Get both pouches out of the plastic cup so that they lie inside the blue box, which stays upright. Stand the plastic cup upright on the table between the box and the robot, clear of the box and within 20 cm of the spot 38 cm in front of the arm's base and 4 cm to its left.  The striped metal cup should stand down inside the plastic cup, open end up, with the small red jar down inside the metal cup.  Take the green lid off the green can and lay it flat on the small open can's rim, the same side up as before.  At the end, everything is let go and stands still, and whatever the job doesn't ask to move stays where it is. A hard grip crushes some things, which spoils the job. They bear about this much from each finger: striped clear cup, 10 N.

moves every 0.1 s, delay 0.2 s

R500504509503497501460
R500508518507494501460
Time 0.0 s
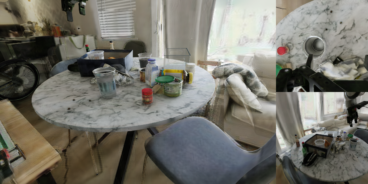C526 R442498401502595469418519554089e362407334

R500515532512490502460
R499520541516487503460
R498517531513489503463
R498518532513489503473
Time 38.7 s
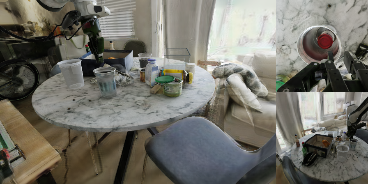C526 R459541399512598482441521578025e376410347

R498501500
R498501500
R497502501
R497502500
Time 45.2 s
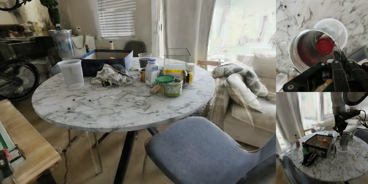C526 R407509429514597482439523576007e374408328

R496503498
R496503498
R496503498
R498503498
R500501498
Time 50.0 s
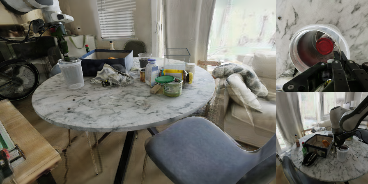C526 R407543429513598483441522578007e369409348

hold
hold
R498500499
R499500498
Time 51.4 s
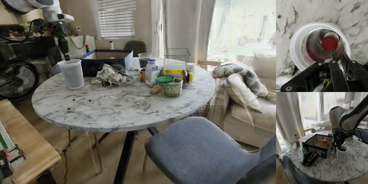C526 R407543430513598482441522578014e369409349

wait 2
R500489501
R499479502
R500462502
R502448502
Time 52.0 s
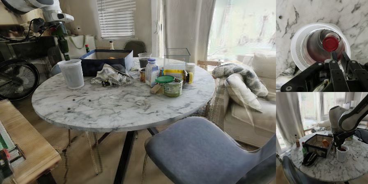C526 R407542430513597481441523577014e369409348

R516455494503499501540
R531467487505498501540
R542482480505496501540
R546493476504495501540
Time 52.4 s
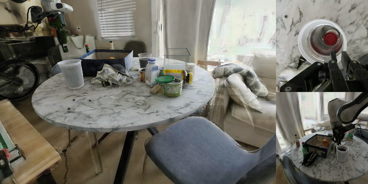C526 R408530431512598481441522578021e370408343

R546501475504495502540
R544505477504494502540
R532506485504495501536
R532506487505495501527
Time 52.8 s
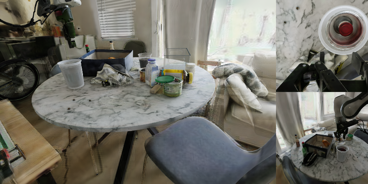C526 R422527425509598484439518577057e373408337

R534507488506495501518
R540507486506495501509
R532507489505496501500
R533508489505496501500
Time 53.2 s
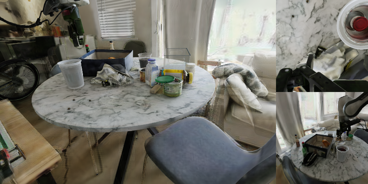C526 R432527420508599486436516576088e375408335

R536508491506496501500
R543508489506495501500
R536507492504496500500
R539506491504497500500
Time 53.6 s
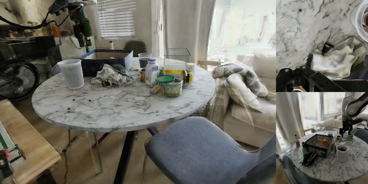C526 R442528415505599490434511574089e376408335

R541507492504496500500
R548507489504496500500
R541507491503497499500
R544507489502497498500
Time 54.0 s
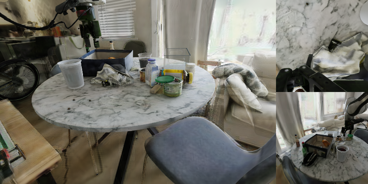C526 R451529411502600494431505572089e376409338

R546508489502497498500
R552509487502497498500
R545508488501497497500
R547510486499497496500
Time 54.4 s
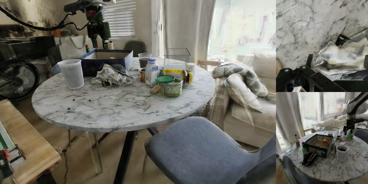C526 R461530408498600498430500571089e377410345

R548511486499497496500
R552512484500497497500
R542510486499498497500
R543512485499498498500
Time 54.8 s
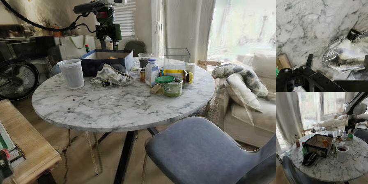C526 R472532404498600501428498570089e378412355

R543513486
R547514484
R539511486
R540513485
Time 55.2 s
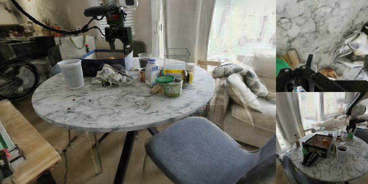C526 R483535400499600502427498569089e383417363

R541515486
R546516484
R538513486
R540514485
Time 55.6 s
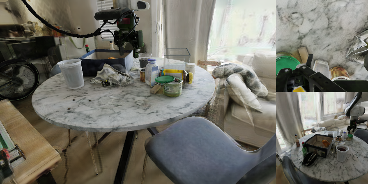C526 R493539396499600502427498569089e389422369

R542515485
R547516484
R539513486
R538513486
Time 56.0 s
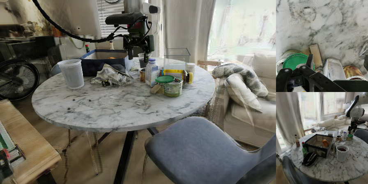C526 R503543392499600501427498569089e396428372

R535511489
R533510490
R530509490
R527508491
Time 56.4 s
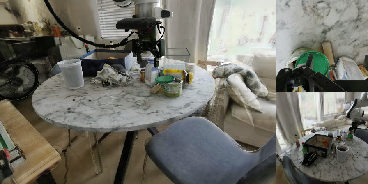C526 R512547388499600501427498569089e404434374

R522505493
R519504494
R517503495
R516503495
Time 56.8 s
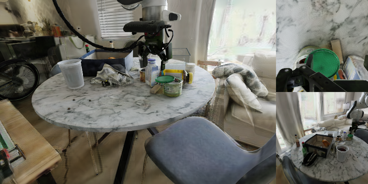C526 R518549386499600501427499569089e408438374

R516503494
R515503493
R514503493
R512502495
